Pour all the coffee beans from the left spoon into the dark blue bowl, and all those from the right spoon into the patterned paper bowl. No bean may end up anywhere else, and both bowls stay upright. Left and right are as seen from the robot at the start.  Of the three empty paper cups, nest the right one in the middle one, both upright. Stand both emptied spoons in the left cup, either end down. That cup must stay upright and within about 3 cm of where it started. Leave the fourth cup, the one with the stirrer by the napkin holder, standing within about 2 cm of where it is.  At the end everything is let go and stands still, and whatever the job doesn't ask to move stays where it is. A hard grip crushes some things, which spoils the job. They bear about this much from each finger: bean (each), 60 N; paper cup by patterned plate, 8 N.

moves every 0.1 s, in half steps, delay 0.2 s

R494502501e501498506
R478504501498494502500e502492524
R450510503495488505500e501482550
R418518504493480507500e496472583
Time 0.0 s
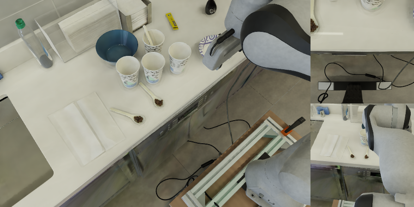C563 R552620346501600503576498564078e628561253

R386530507489474508500e481462616
R359546505487472506500e458456640
R339560502486470502500e431456650
R327572493488470498500e403460648
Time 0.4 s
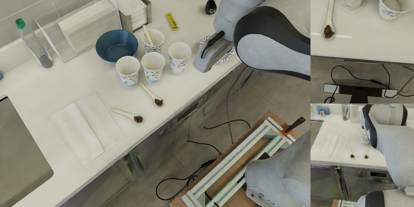C563 R542621345495600501570502572078e629559261

R320580484491470495500e379468635
R322586474495472493500e361478614
R329588465501474490500e353488587
R342586459506478489500e353498560
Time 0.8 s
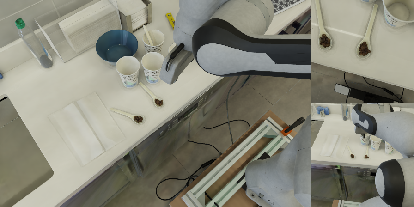C563 R518631342493600494556508583078e619554280

R360578456509480491500e362504535
R383566461513482492500e379508514
R408552469513486494500e403510502
R439536483509492495500e431508498
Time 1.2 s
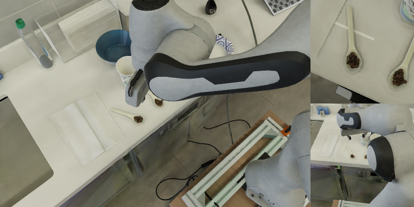C563 R496643334497600495544506590078e601553289

R465520497508498497500e458506500
R483510507
R493504509
R495502507
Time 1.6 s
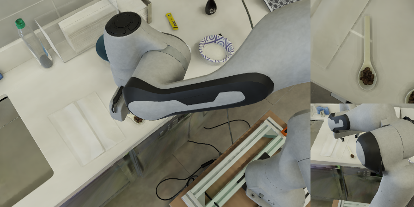C563 R486648330499600498538502592078e591554289

R495504505
R494504501
R496504501
R496506501
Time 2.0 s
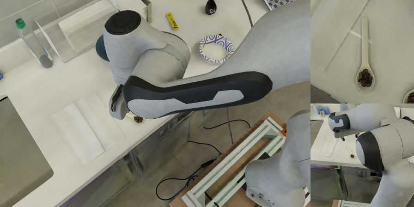C563 R486648331499600499539502592078e591554289

R496506503
R499504504
R499502504
hold
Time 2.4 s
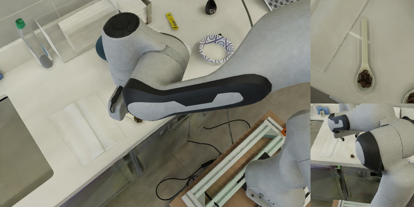C563 R486648330499600500540500592078e590554289

hold
hold
hold
hold
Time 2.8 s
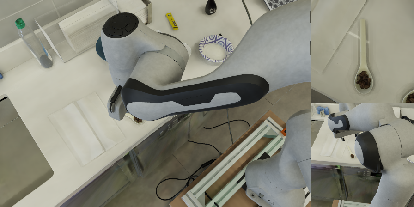C563 R486648331499600500540500592078e589554289

R502514498498500498481
R504528499498500498481
R506558499498498500495
R506582499498498500508
R510590497
R513598494
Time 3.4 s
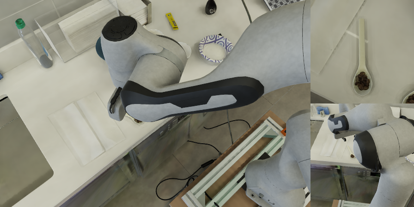C563 R485652332500600501540499592059e587554289

R513600492494498503500
R513598494494496503500
R513600494494496503500
R513600494492496503500
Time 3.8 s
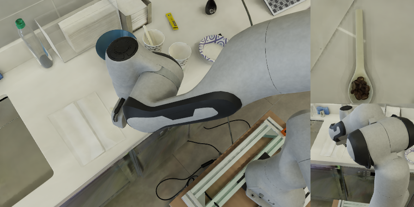C563 R486667332501600503540497592058e579557288

R511590494492498503500
R509580495494498503500
R507568495494498503500
R505554493494498503500
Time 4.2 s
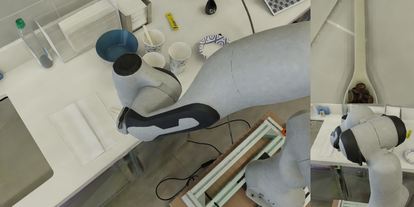C563 R487679332501600502539498592058e572559288

R507546495494498503500
R508538497495498505500
R508530497495498505500
R508524497495500505500
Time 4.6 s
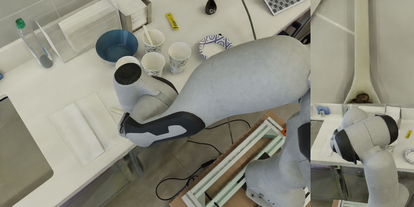C563 R487687331502600503539497592058e566562287

R507522495492500503500
R507520495492500503500
R507518495495498505500
R506516497495498505500
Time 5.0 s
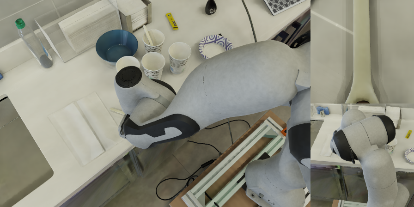C563 R487691331502600502539497592058e564563287

R506516497495498505500
R508514497494498503500
R508514497494500503500
R508512497494500503500
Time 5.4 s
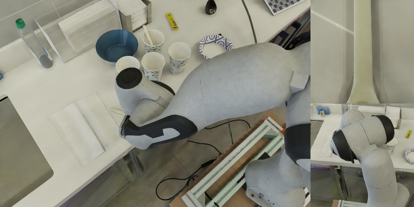C563 R487692331501600502539497592058e563564287

R505510495495500505500
R505510495495500505500
R505508495495498505500
R506508497495498505500
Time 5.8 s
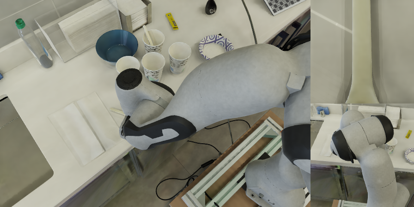C563 R487693331502600502539497592058e562564287

R508506497495498505500
R508506499
R508504497
R505500495
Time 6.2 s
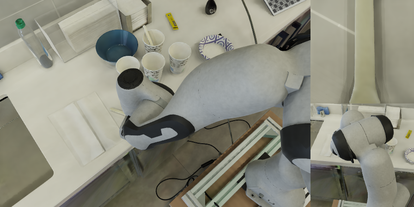C563 R487694331500600501539499592058e562565287

R501498496
R499496496
R499496496
R499496496
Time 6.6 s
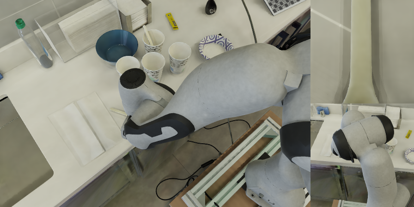C563 R488694331500600500538500592058e562565288

R502496498
R502496498
R502496498498500500495
R502496498498500500495
R502496498500500500495
R502496500500500500495
R502496500500500500495
R502496500500500500495
